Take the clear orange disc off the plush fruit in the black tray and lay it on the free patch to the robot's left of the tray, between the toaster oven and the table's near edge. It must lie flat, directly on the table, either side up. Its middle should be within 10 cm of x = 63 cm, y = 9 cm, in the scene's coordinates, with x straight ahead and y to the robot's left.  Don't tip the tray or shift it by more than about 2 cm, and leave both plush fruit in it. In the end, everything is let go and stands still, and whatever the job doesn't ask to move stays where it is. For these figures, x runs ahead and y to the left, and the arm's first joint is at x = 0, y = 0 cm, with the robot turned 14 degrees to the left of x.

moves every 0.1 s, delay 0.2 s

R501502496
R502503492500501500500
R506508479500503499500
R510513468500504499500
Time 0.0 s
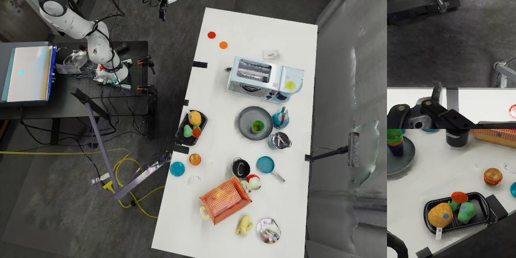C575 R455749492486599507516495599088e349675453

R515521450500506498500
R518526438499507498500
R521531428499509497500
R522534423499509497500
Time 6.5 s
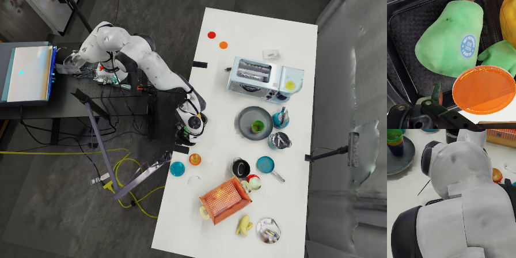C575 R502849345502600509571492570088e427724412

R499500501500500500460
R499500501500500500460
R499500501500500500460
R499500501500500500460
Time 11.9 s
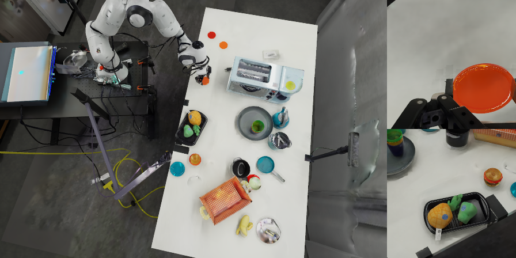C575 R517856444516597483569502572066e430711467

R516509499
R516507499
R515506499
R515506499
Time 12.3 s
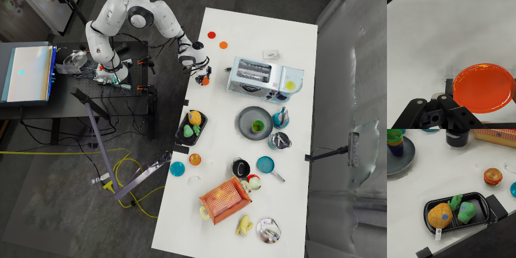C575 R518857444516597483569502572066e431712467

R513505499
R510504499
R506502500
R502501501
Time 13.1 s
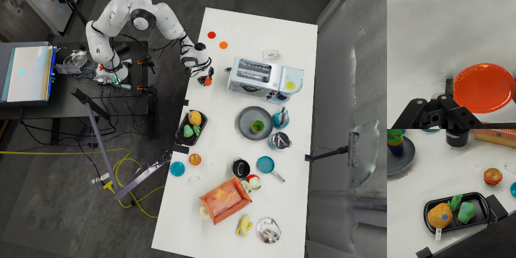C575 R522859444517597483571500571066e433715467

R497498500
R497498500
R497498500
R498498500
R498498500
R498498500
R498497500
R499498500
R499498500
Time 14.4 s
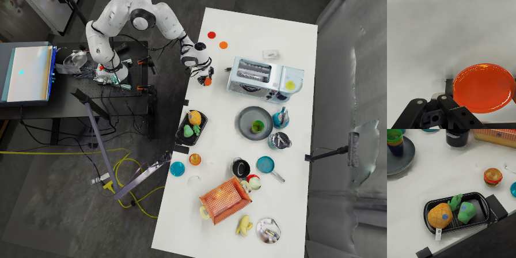C575 R522859444517597483571500571066e432715467

hold
hold
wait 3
R501500500500500500522
R501500500500500500522
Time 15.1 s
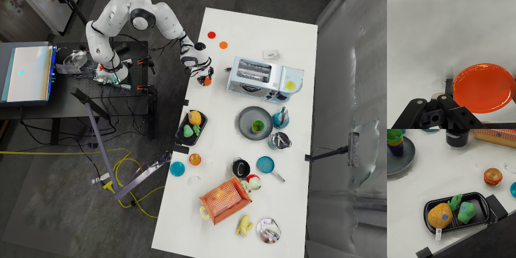C575 R521859444516597483571500571066e432714467

R501500500500500500522
R501500500500499500515
R500500500500499500507
hold
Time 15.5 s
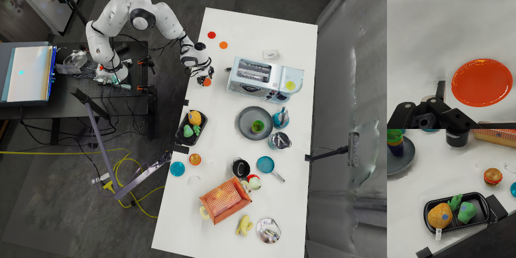C575 R521859444516597483571500571088e432714467

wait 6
R500495500
R500491500
R500476500
R499464499
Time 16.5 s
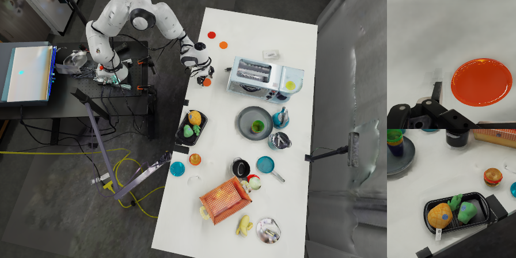C575 R522858444517597483570500571088e431713467

R498451499
R496444501
R494447502
R492454503
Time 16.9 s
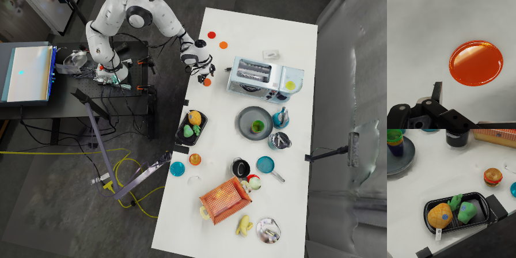C575 R523847443518597483570500571088e428708466

R492468503
R493479502
R494490502
R496496501
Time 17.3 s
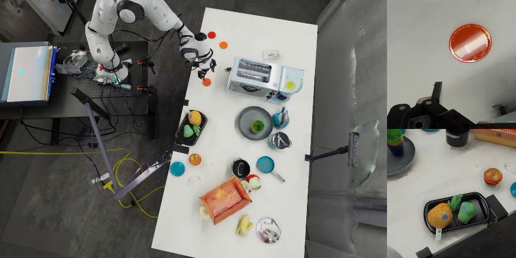C575 R523835443518597483570499571088e422700465

R497499501
hold
hold
hold
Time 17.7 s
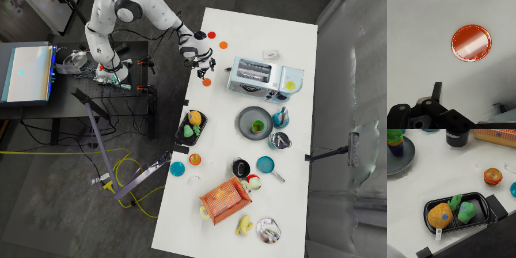C575 R522834443517597484570500571088e420699465

hold
hold
hold
hold
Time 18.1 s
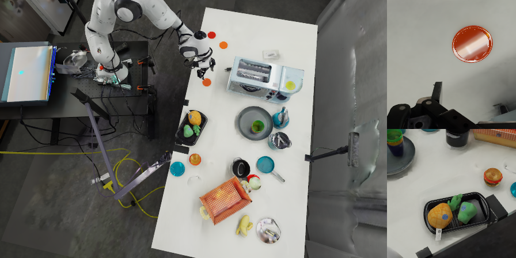C575 R521834444517597483570501572088e420699465

hold
hold
hold
hold
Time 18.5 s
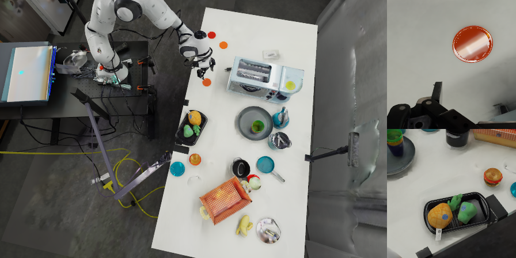C575 R521834443517597483570501572088e420699465

hold
hold
hold
hold
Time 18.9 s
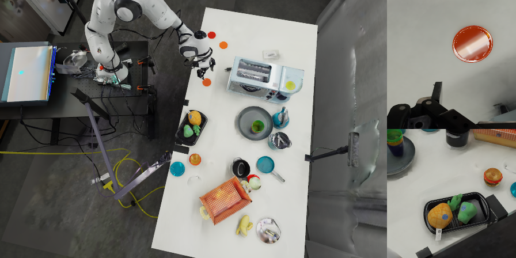C575 R521834443517597483570501572088e420699465

hold
hold
hold
hold
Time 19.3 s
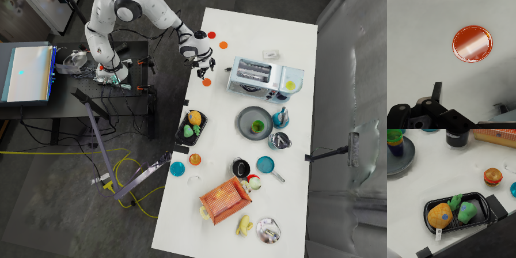C575 R521833444517597483570501571088e420699465

done
